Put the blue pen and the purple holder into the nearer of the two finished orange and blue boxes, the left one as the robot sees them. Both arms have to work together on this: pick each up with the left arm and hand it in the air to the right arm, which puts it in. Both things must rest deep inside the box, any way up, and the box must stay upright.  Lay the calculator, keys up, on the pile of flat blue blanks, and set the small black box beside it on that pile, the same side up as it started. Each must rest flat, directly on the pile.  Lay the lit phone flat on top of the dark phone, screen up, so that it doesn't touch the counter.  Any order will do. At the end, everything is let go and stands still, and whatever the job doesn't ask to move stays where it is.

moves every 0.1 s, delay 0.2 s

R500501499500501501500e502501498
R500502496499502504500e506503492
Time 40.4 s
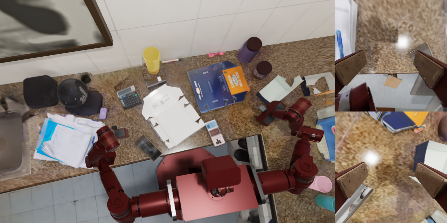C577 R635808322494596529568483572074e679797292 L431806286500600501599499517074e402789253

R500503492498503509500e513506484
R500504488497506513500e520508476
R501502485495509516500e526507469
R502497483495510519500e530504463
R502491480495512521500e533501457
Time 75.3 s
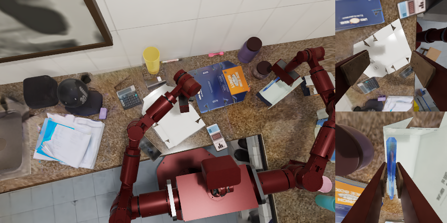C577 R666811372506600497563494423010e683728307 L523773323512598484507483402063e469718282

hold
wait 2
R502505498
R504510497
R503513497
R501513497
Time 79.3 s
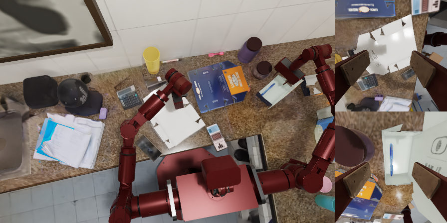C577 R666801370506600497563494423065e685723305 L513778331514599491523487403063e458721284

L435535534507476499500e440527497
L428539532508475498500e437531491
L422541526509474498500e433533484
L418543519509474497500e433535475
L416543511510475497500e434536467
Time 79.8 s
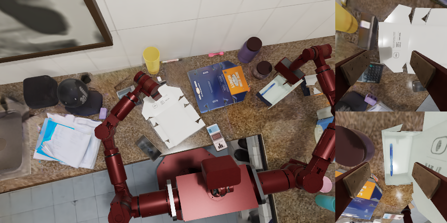C577 R666801370506600497563494423065e685723305 L479796350516598511562498422063e428735282

L416540501510475497500e437534459
L420536493510476497500e443531452
L423531485510478497500e447527446
L431525478511480497500e454522441
L438519471511482497500e459517437
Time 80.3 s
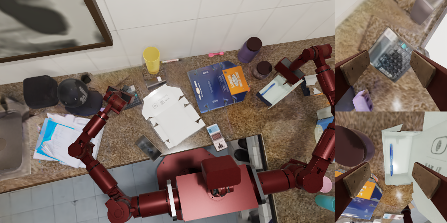C577 R666801370506600497563494423065e685723305 L436816352511592537591505460063e395752262

L447514467510485496500e467512439
L453508465509486496500e473506440
L462504465508488497500e480501445
L474500468507492498500e486498452
L479498471505494498500e490496458
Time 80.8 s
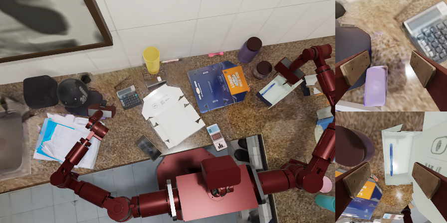C577 R666801370506600497563494423065e685723305 L407824337503583556599503490063e376759231

L484497476504495498500e493495466
L489497482503496499500e496496475
L495498490e498498486
L499499497e499499495
hold
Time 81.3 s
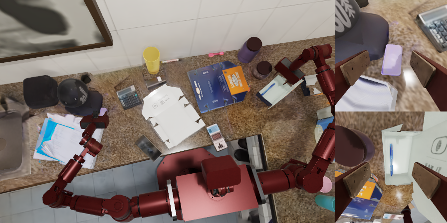C577 R666801370506600497563494423065e685723305 L398823325500578563600500500063e371758213

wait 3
L501504499502502499500
L502507498503505500500
L502508497503506501500
L502508497503506500500
L501510498502503500500
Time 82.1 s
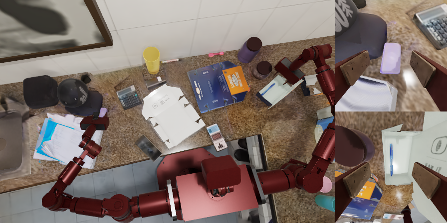C577 R666801370506600497563494423065e685723305 L399824324503575566600499496063e371758210

L500512499
L500512500
L500512500
L500512500
L500512500
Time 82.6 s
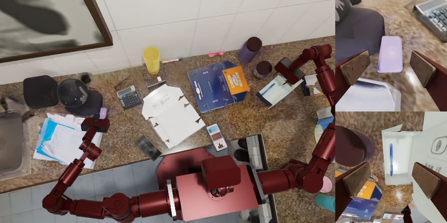C577 R666801370506600497563494423065e685723305 L399829323505574567600500492063e371759208

L501506500500500500460
L501501499500500500460
L500500500500500500460
L500500500500500500460
L500500500500500500460
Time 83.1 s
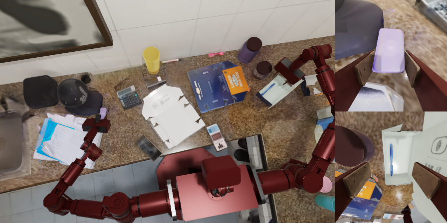C577 R666801370506600497563494423065e685723305 L399833323505574568600500492041e371760209

L500493500
L500485500
L505472500
L510460500
L516456500
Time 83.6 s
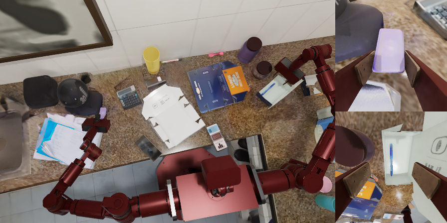C577 R666801370506600497563494423065e685723305 L400829323505574567600500492041e371759209

L519457500
L512476501e501503504
L502494500e501506501
hold
hold
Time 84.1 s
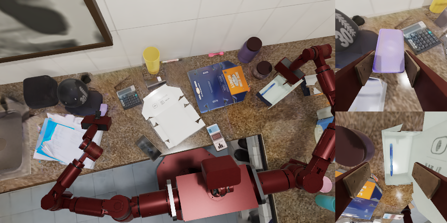C577 R666801370506600497563494423065e685723305 L406810323506573568600500492041e370757209

hold
hold
L504501502499501500490e500501504
L513503508499505499490e502504513
L525504515498509499490e504508523
L539505521497512499490e507510536
